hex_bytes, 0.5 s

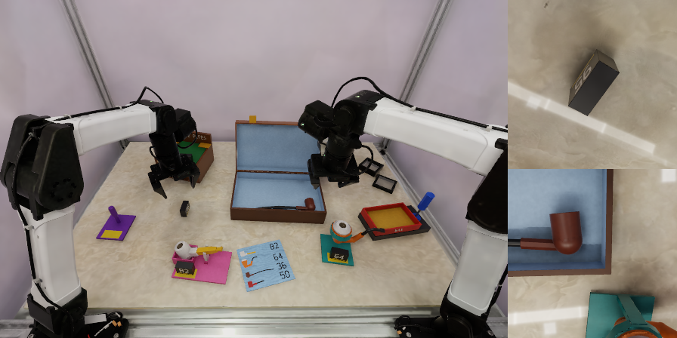R 198 452 471, 7 97 23, 100 -7 0, 59. L -212 516 512, 4 100 1, 86 -4 50, 75. Camera 638, 1 65 76, 100 -1 0

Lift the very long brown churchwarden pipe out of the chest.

9FD7A99C08296CF8086917FE7FE8007E87FC00129B
